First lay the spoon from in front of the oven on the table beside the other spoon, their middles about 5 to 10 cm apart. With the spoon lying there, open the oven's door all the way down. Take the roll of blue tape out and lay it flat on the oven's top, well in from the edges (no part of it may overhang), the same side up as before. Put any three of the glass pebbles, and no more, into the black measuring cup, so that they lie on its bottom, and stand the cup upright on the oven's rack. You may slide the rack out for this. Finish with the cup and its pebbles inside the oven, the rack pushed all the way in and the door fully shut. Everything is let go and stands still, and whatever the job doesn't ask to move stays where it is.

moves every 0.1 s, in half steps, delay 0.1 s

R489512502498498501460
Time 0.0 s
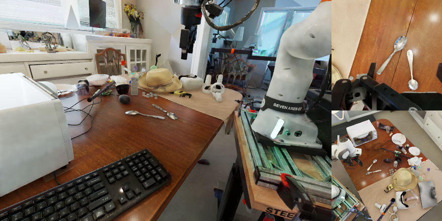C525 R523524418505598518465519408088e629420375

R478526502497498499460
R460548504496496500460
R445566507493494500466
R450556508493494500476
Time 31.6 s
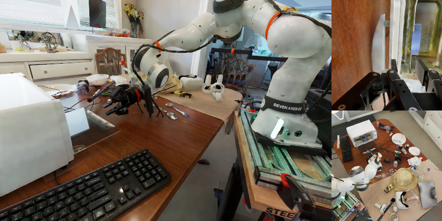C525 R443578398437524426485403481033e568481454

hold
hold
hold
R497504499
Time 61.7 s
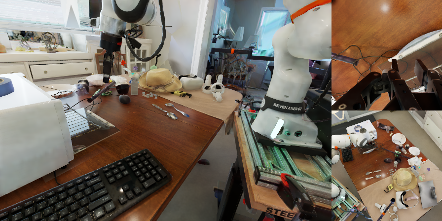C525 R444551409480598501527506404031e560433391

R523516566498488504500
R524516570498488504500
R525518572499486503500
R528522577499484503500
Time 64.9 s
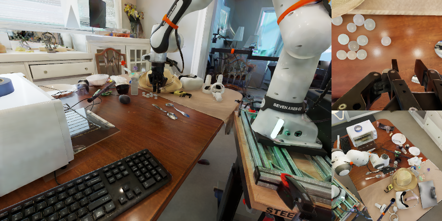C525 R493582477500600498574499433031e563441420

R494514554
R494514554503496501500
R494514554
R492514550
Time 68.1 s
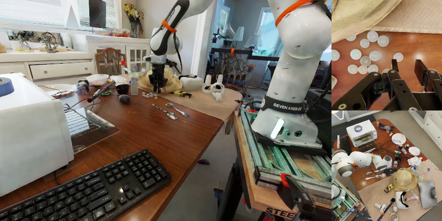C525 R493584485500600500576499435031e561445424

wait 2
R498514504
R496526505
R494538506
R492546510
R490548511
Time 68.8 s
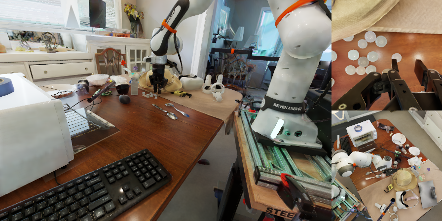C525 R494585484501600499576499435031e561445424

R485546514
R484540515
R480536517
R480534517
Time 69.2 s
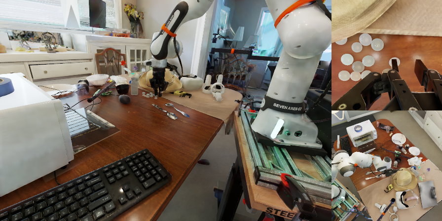C525 R495590484502600499576498435031e560447425

R479536518
R480532517
R480528517
R480522517
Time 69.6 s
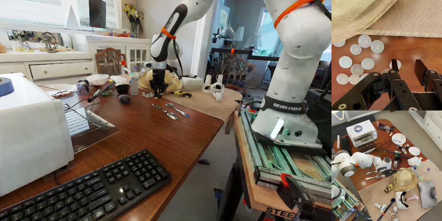C525 R495592484502600499576498435031e559449426

R479518516
R479518516
R483518514
R489514509
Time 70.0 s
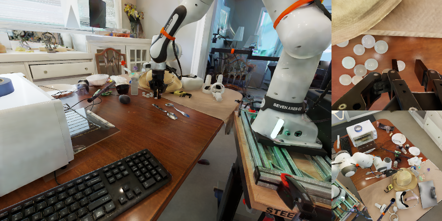C525 R493593485501600500576499435031e558450426

R494508506
hold
hold
R504502500
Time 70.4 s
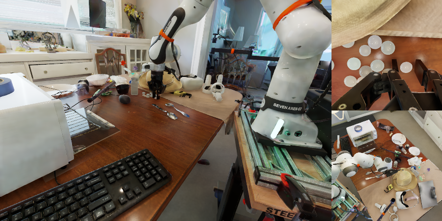C525 R492595486500600500576500435031e557452427

R503502498
R503502498
R503502498
R503502498
R503502498
R503502498
R503502498
R503498498500500500469
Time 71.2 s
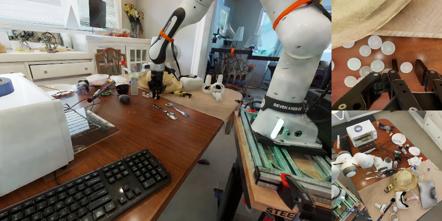C525 R492595486500600500576500435031e557452428

R503496498500500500469
R503496498500500500472
R505492497500498500481
R505476497500498500483
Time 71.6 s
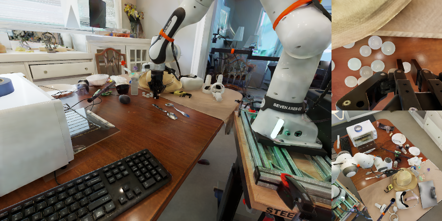C525 R492594486500600500576500435017e557452427

R505460497500498500483
R486440483503502501483
R466418469504506502490
R445414452505510504490
R435420439507514503490
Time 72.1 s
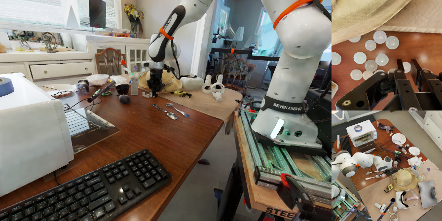C525 R488591486498600501575502434017e558450426

R432432432508516502490
R457450447506514498490
R456454454506514498490
R453454464509516499490
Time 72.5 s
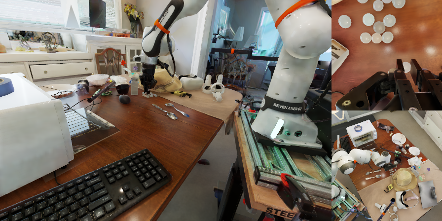C525 R477584477495600503572506431017e556448421

R441450464512518500490
R455454474512514500490
R444454486513516501490
R435456502514520503490
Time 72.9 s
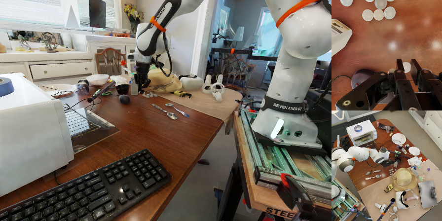C525 R469581471493600505567509426017e554447417

R422454512515522505490
R417462534517522504490
R417472553515522502490
R422480571515522502490
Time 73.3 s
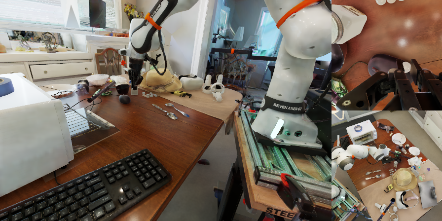C525 R459576471489599511560515421017e551449414

R429486586515522502490
R434490594514520500490
R442490592514518500490
R453490571512514500490
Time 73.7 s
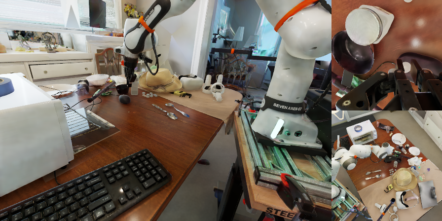C525 R450576482488598516552520417017e547456416

R459488562509514499490
R464486554509512499490
R467484552509512499490
R470482545509510499490
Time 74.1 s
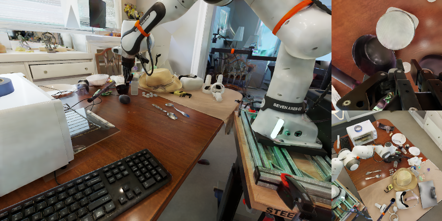C525 R445577490487597520547524415017e543464419

R474484538506510498490
R478484533506508498490
R481482529505508497490
R483482525505508497490
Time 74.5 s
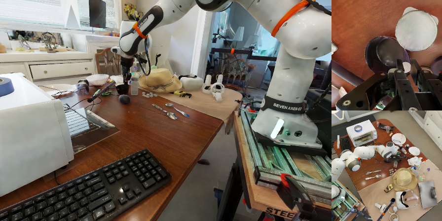C525 R442577495487597522545525414017e542468421

R483482525506508498490
R484482522506508498490
R487482518505506497490
R491482513505506497490
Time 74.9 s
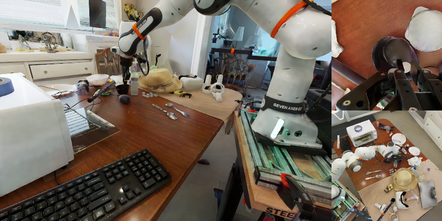C525 R441577498486596522543526414017e542471422

R493480507505504497490
R494480506505504497490
R496480505505504497490
R496480505505504497490
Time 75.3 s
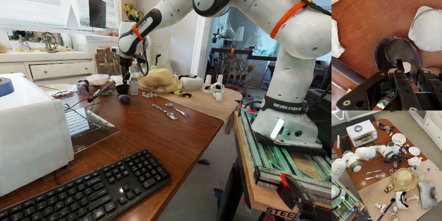C525 R440577499486596523543526414017e541472422

R497482502504504495490
R498488501
R499494498
hold
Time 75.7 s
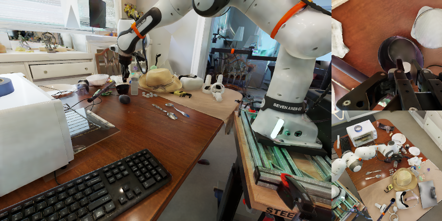C525 R440574500488596524542527413017e541472422

hold
R500504500
hold
hold
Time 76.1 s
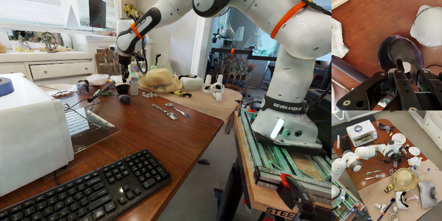C525 R440575499489596525542527413017e541472421

hold
hold
R500502500499506503490
R500504500498512504490
R499510503497522507490
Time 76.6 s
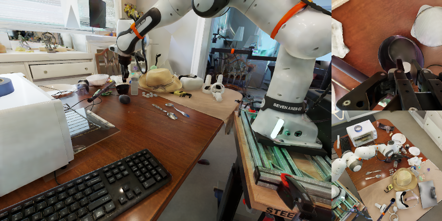C525 R439575500489596525540527413017e541473421

R495514503496530509490
R492528505495534510490
R489538505493536512490
R488534503495528510490
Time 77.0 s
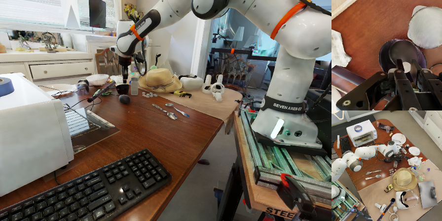C525 R440577500490596526527528408017e540474422

R488534503495516508490
R489530502497508507490
R488526500497504507490
R489522502499502506490
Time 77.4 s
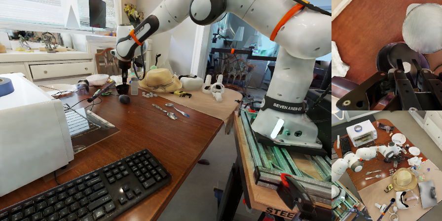C525 R440582501491596525519527405017e539478422

R489520502499502506490
R492520503499502506490
R492520503499502506490
R492518503497502507490
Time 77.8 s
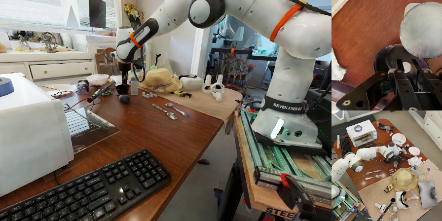C525 R440585501491596525518527405017e539481422

R491512501498500508490
R489506502498500508490
R491504501498500508490
R491502501497500507490
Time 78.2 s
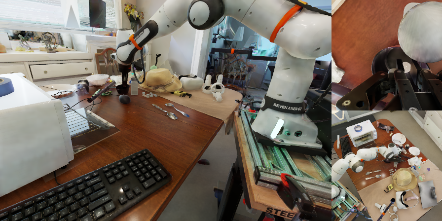C525 R440586501491596526518527405017e538482422

R493502500497500507490
R494502502
hold
hold
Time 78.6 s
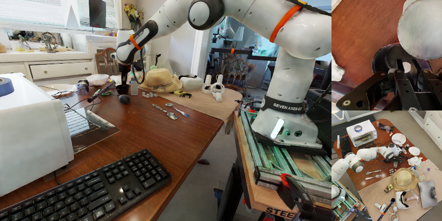C525 R439586501489596525516527405017e538482423

hold
hold
hold
hold
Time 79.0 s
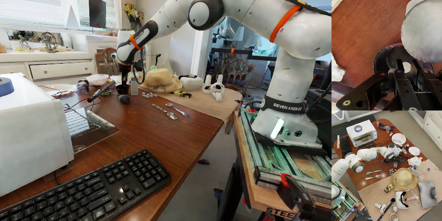C525 R439586501488596525517526405017e538482423

hold
R501500497500500500514
R501500497500500500512
R501500497500500500512
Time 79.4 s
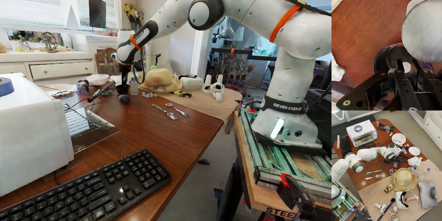C525 R439586501488596525517526405021e538482423

R501500497500500500505
hold
hold
hold
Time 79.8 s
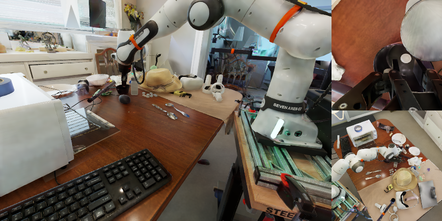C525 R438586501488596525517526405029e539482423

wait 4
R503490498
R503480498
R504460495
R507444493
R509402492
R511368488
R525344479497502495500
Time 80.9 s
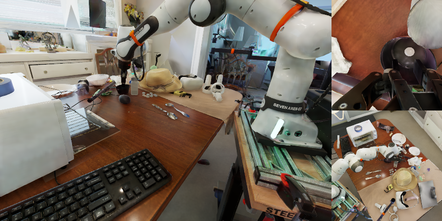C525 R437579502486596525516528405029e540477422

R541334471495504492500
R569374456491510489500
R590418445488514489500
R607458436488516489500
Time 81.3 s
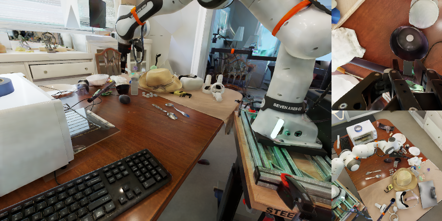C525 R439557500486596524515526404029e544464420

R592482443489516490500
R595500448489518490500
R596510457488522493500
R603520460487524494500
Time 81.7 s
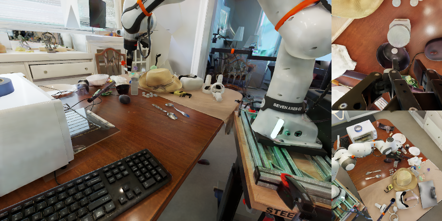C525 R451555494491598518510519402029e549453417

R583514470490522495500
R581522482489522498500
R579530494487524499500
R584540501487526499500
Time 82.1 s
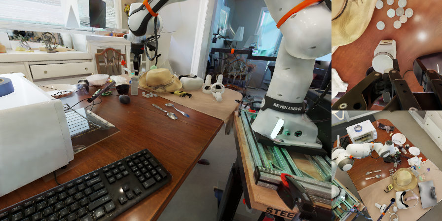C525 R462560489496599513503513401029e553448416

R568532506490522499500
R563538509490522499500
R560540509490522499500
R560546512488522500500
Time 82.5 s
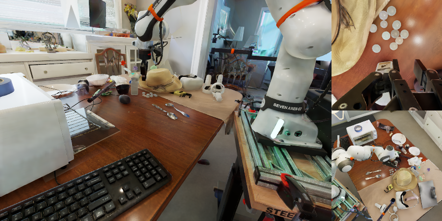C525 R473568490499600507495507400029e555447418

R551540513490520499500
R537542514493516500500
R522542512496514500500
R511542510497512502500
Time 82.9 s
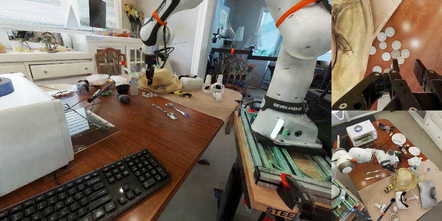C525 R482575491500600503488503401029e556448420

R508540509497510502500
R505534511497508502500
R503526512498508501500
R501520513498506501500
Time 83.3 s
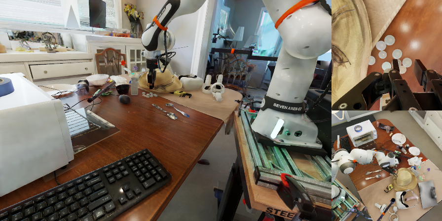C525 R484580491501600501485501401029e555450422

R500518512498506501500
R500518512498506501500
R499518513499506503500
R497514514499506503500
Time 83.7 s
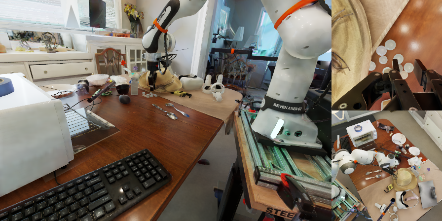C525 R485583492501600500484500401029e554451423

R496510512499506503500
R495504510
R494502509
R492500510
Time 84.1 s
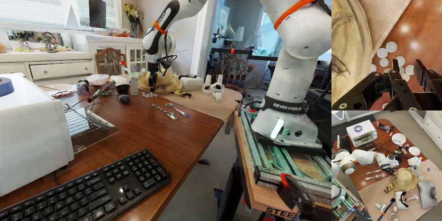C525 R486585492501600500483500401029e554451423

R494500509
R495500510
R494500509
R494500506
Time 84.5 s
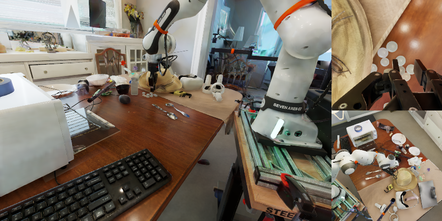C525 R486584492500600500482500402029e554452423

R493502504
R495502503
hold
hold
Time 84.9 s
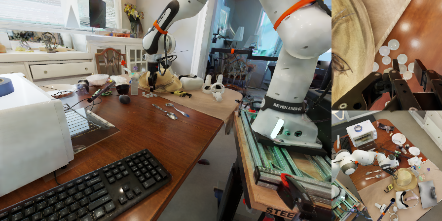C525 R485585493500600500482500402029e554452424

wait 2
R503498498
R503498498
R503498498
R503498498
R503498498
R504510495
R505524492
R505534492
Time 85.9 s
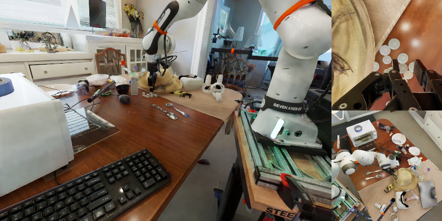C525 R485585493500600500481500402029e554453424

R503540493
R501538497
R498532501
R495526503
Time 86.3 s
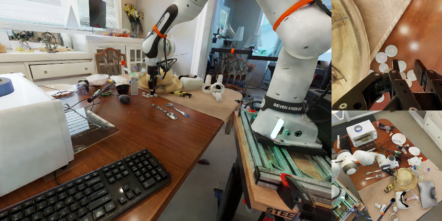C525 R486590492502600499481499402029e553455425

R493522504
R492522505
R492522505
R491518508
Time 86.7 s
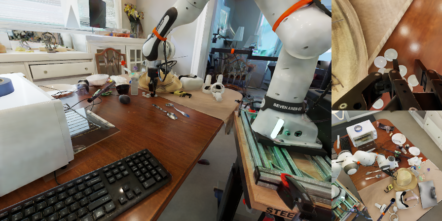C525 R487593491502600499481499402029e552456425

R491514508
R491508508
R490506506
R492504505
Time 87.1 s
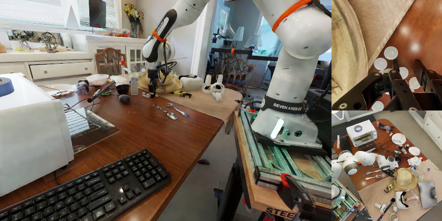C525 R486594492502600499481499402029e552457426

R493504504
R497504502
hold
hold
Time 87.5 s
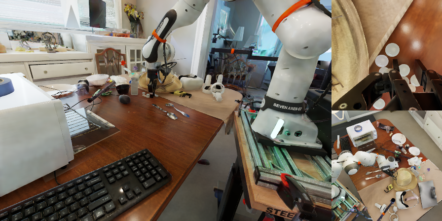C525 R485594492500600500481500402029e552457426

hold
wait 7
R502500499500498500471
R502498499500498500471
R503500501500498500474
